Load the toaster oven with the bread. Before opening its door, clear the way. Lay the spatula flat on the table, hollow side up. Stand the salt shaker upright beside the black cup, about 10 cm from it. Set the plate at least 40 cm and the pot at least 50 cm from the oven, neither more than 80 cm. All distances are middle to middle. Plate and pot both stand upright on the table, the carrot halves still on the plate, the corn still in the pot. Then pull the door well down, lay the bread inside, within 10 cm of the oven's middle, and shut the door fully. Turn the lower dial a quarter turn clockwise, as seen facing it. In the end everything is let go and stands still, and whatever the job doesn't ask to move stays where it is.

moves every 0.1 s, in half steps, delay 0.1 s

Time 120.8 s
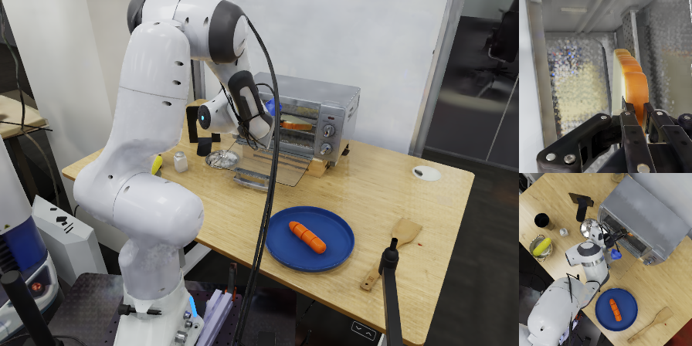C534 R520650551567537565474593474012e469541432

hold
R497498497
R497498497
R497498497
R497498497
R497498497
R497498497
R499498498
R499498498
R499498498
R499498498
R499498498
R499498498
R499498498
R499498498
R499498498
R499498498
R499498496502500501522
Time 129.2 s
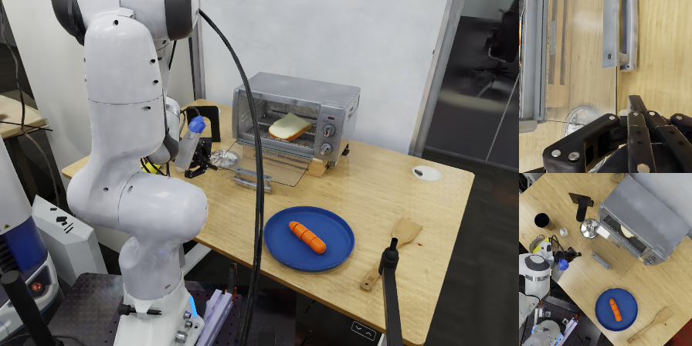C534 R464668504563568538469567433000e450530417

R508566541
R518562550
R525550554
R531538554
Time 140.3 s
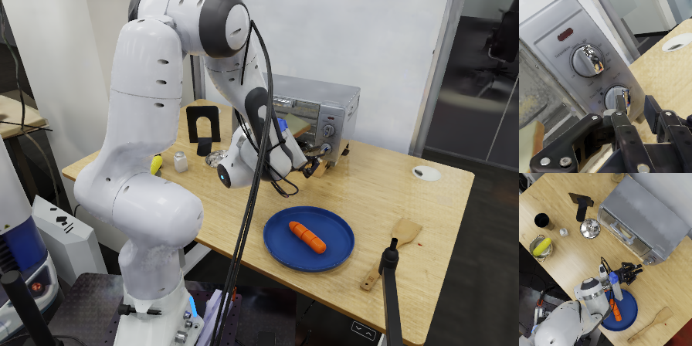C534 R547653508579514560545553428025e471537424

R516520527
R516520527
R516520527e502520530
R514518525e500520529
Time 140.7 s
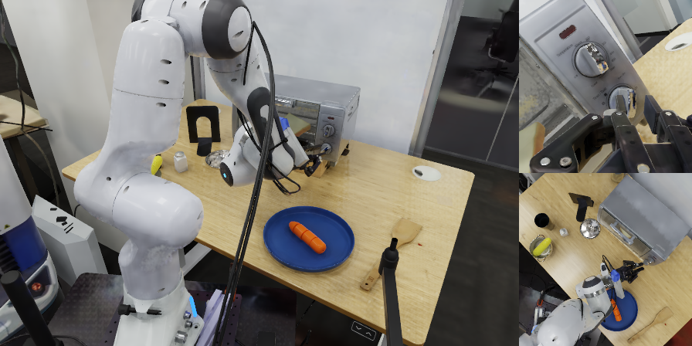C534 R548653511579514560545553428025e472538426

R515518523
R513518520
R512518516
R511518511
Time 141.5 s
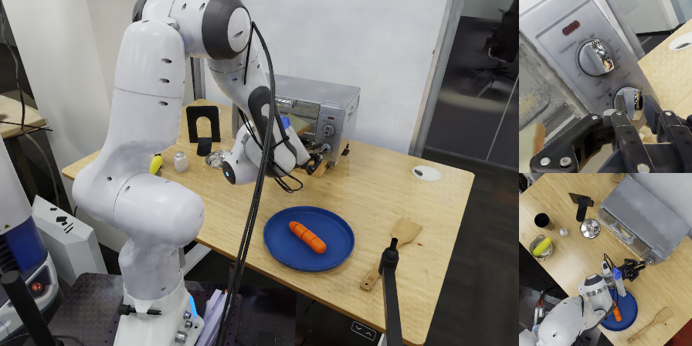C534 R549654514579514560545553428025e472539428

R507512506
R503506503
hold
hold
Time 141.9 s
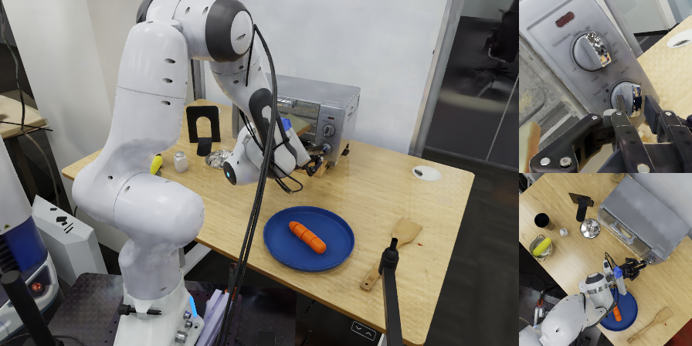C534 R550656515579515559544553427025e472541430

R499496498
R499496498
R499496498
R499496498
R499496498
R499496498
R499496498
R499496498
R499496498
R499496498
R499496498
R499496498
R499498498
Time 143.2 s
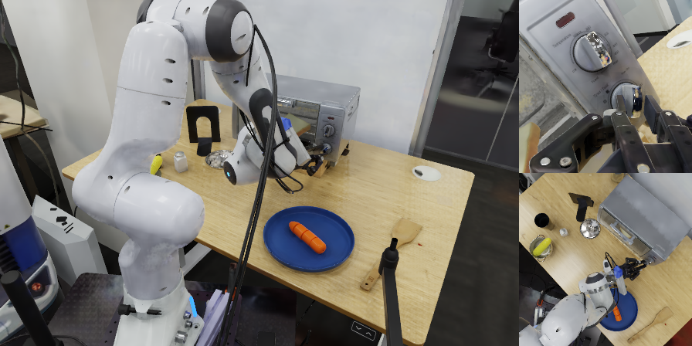C534 R550656515579515559544552427025e472541430

R497498495
R499500498
hold
hold
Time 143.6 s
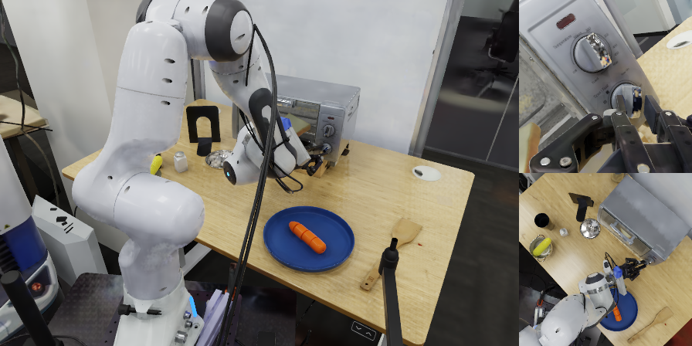C534 R550656514579515559544552427025e472540429

R500500500500500500475
R500500500500500500475
R500500500500500500478
R500500500500500500486
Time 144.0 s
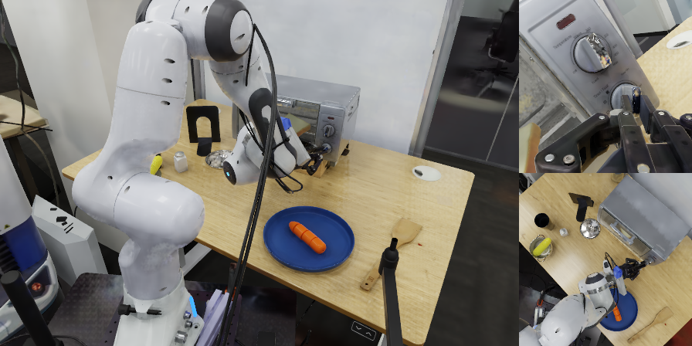C534 R550656514579515559544552427015e472540429

R500500500500500500486
R500500500500500500486
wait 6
R500500500503502503490
R500500500505502505490
R500500500513504514490
R500500500521506522490
R499500502529508531490
R501500502534508536490
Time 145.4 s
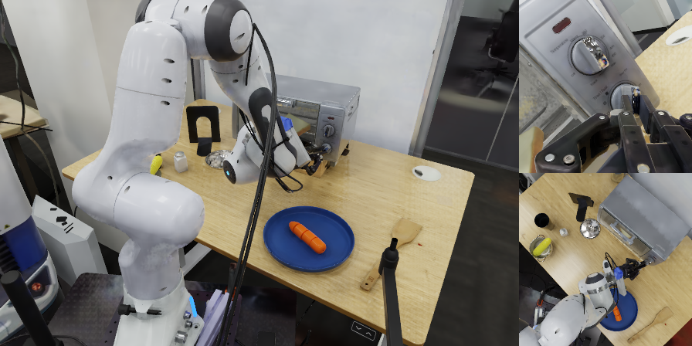C534 R550655514579516559541558430014e472540429

R501500502537510541490
R501500502539510541490
R501502502539512541490
R501502502539512541490
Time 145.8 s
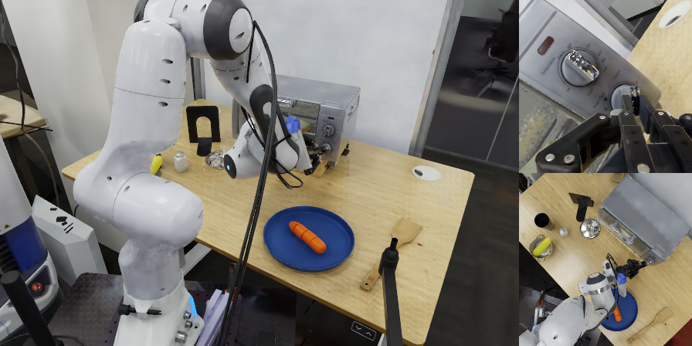C534 R550655514579521558523577441014e472539426

R501502504539514541490
R503502505539514541490
R503502505539514541490
R503502505539516541490
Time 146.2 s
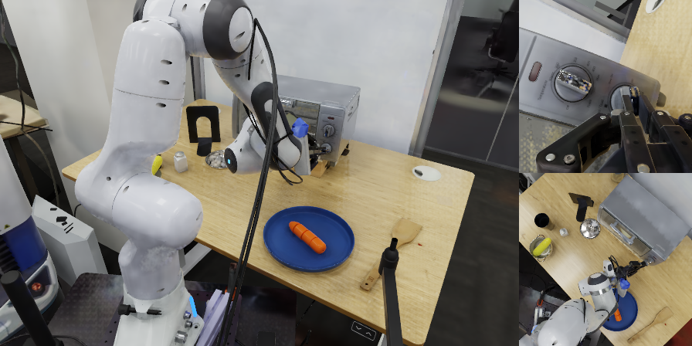C534 R550655514578525558506588453013e473538425

R503502505539516541490
R503502505539516540490
R502502507539518540490
R504504507539518540490
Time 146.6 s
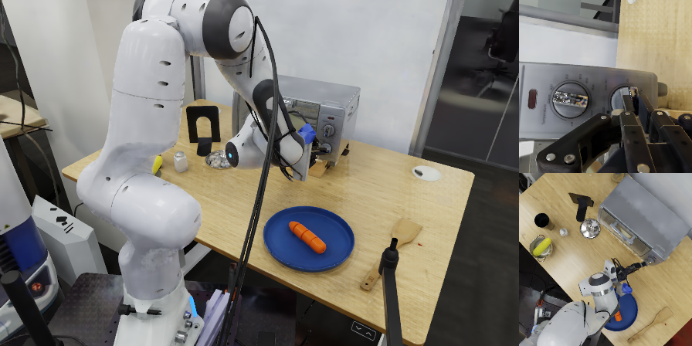C534 R549655514577529557486594470012e473537423

R504504507539518540490
R504504507539518540490
R504504507539520540490
R504504509537520539490
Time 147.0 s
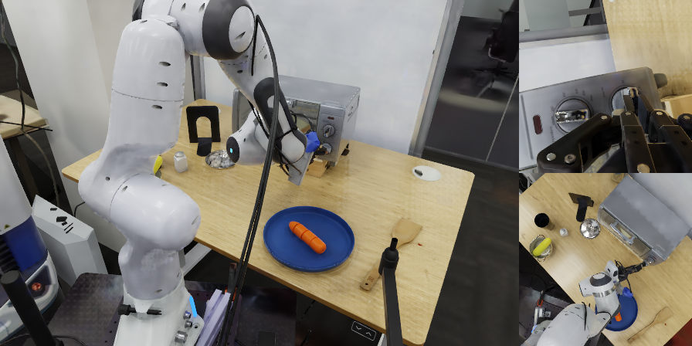C534 R549654514576534556464593492011e474536421

R504504509537520539490
R504504509537520539490
R506504510536520537490
R506504510532518534490
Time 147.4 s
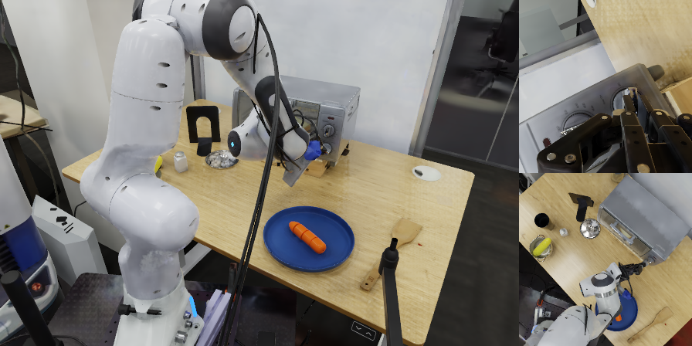C534 R549654514575538554449585512011e474535420

R506504510526514526490
R506504510520512520490
R506504510513508514490
R505504512508506508490
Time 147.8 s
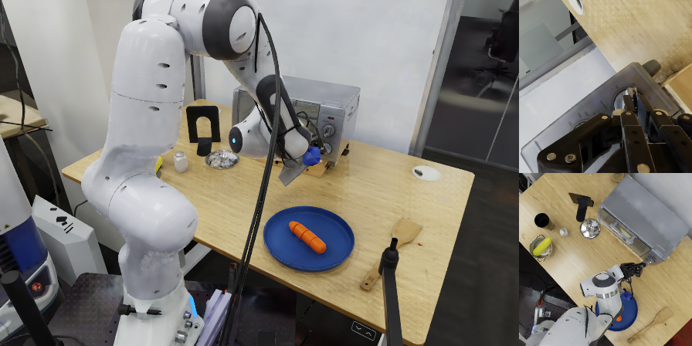C534 R549654514574540554442579522011e475535419

R505504512507504506490
R505504512505502505490
R505504512505502505490
R505504512
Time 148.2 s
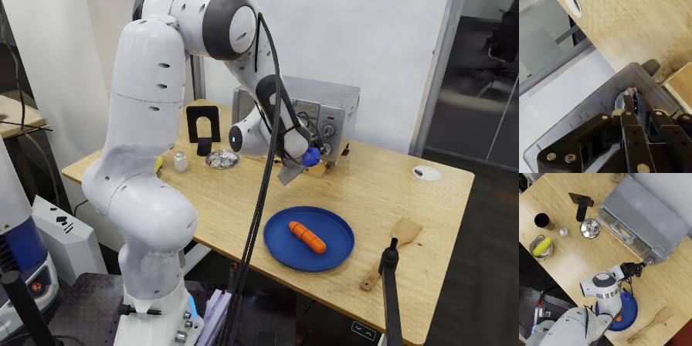C534 R549654514574540554441577524011e475535419

R505504512
R505504512
R505504512
R505504512502500501540
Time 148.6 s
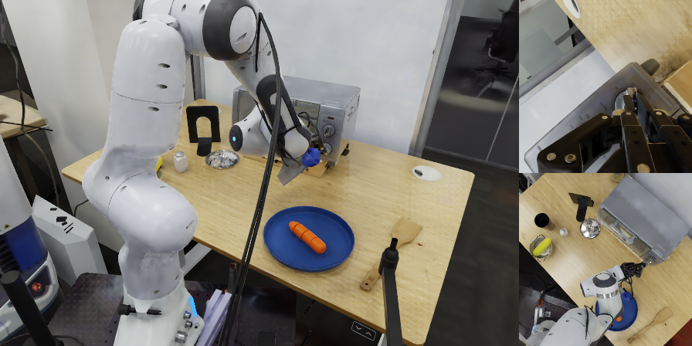C534 R549654514574541553440576525011e475535419

R505504512502500501540
R506506510502500501540
R505510505500500500540
R504512501498500499540
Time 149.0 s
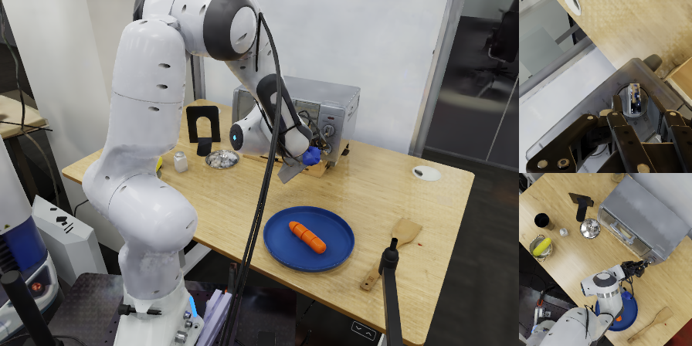C534 R550653515574540554440576526037e475535419

R502510501498500499540
R502504501500500500537
R500500500500498500528
R501496498501498498518
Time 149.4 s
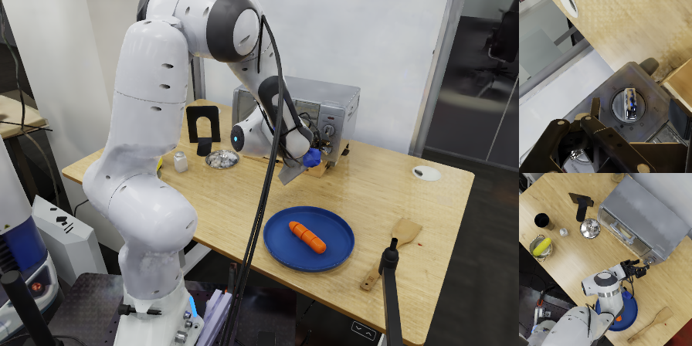C534 R550655515574541554440575526075e476536420

R501496498501498498508
R498496499
R498496499
hold
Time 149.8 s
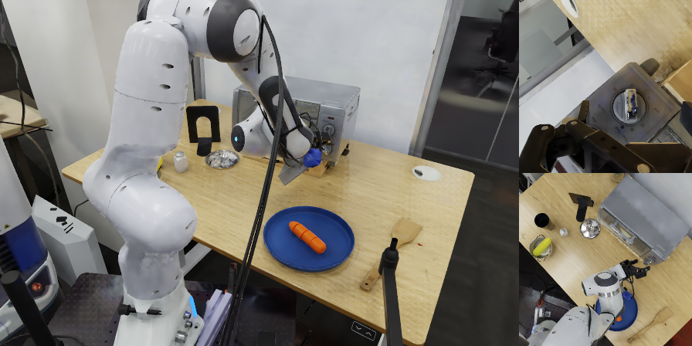C534 R550655515574541554440575526089e476536420

hold
hold
hold
hold
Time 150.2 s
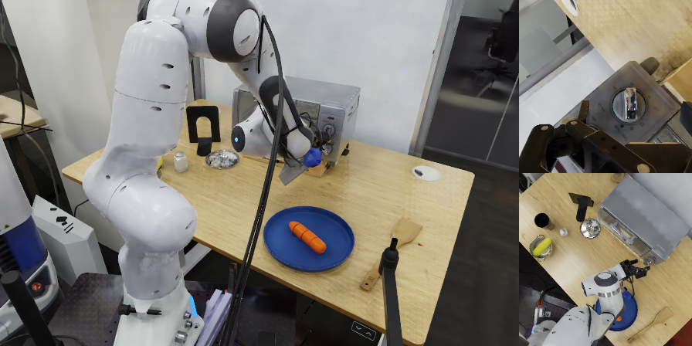C534 R550655515574541554440576525089e476536420

R495496495
R492494492
R476486481
R462476471
R445462458
R437454450
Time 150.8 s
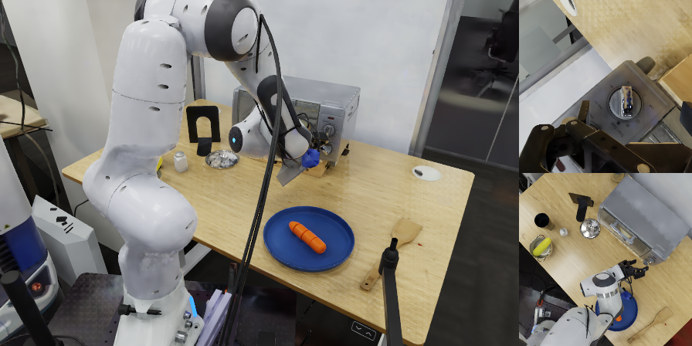C534 R548654514573541555439575525089e474535418

R439454448
R443456450
R450462455
R458468462
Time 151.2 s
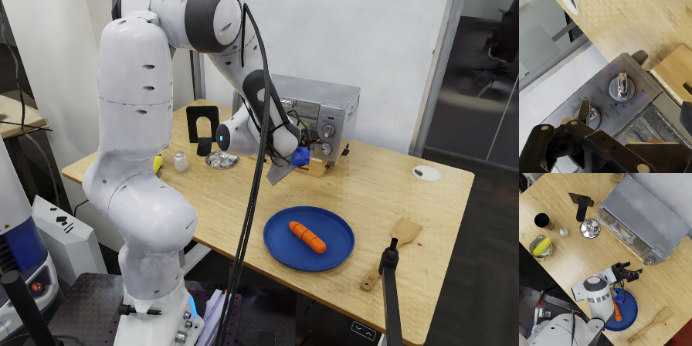C534 R539649508573541555439575524089e468530412

R465474468
R472478474
R475480479
R481484485
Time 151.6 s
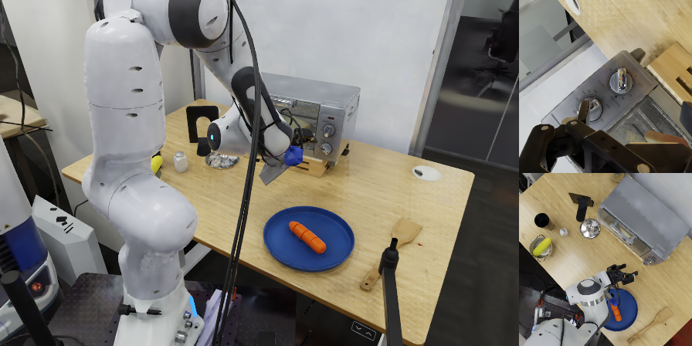C534 R535647505573540555439575525089e464528408

R481486485
R481486485
R479486484
R481486487
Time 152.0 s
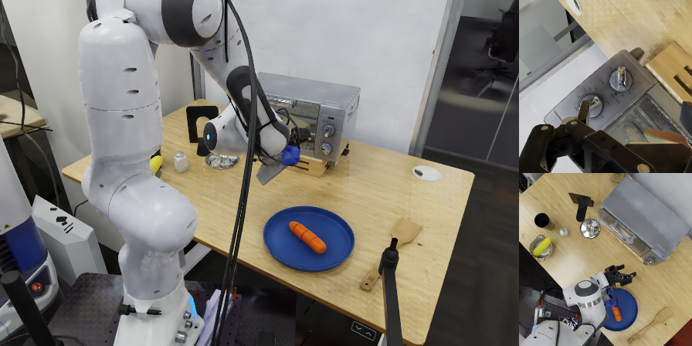C534 R534646503573540555439575525089e462527406

R486488490
R489490493
R493492494
R493492494
